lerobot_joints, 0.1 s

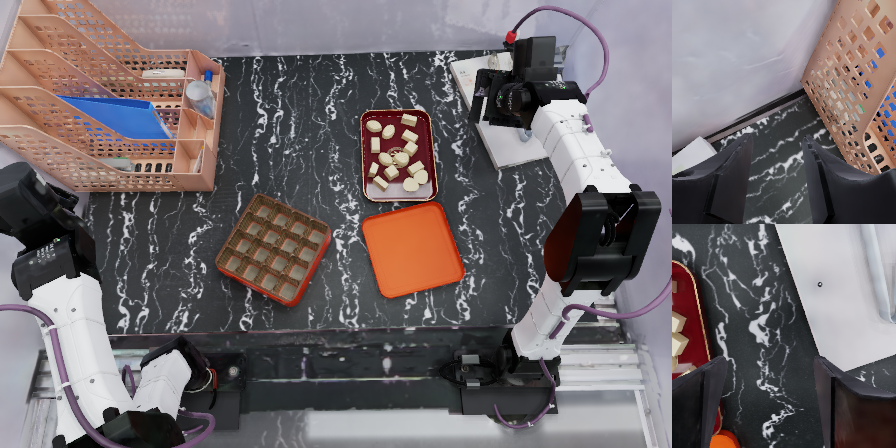R joints 0 115 97 -36 0 7, 499 -300 129, 59 0 -81, -9 -99 -7, 66. L joints 28 60 54 -22 -28 -22, 259 518 245, 47 78 -42, 88 -46 13, 39. Camera -10 23 894, 34 0 -94, -1 -100 -1
{"right_j1.pos": 0.1, "right_j2.pos": 114.7, "right_j3.pos": 96.9, "right_j4.pos": -36.2, "right_j5.pos": -0.4, "right_j6.pos": 7.0, "right_grip.pos": 71, "left_j1.pos": 28.0, "left_j2.pos": 60.3, "left_j3.pos": 54.4, "left_j4.pos": -22.1, "left_j5.pos": -28.0, "left_j6.pos": -22.2, "left_grip.pos": 43}

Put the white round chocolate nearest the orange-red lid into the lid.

{"right_j1.pos": 9.7, "right_j2.pos": 112.4, "right_j3.pos": 91.5, "right_j4.pos": -39.5, "right_j5.pos": 12.8, "right_j6.pos": 26.1, "right_grip.pos": 71, "left_j1.pos": 28.0, "left_j2.pos": 60.3, "left_j3.pos": 54.4, "left_j4.pos": -22.1, "left_j5.pos": -28.0, "left_j6.pos": -22.2, "left_grip.pos": 44}
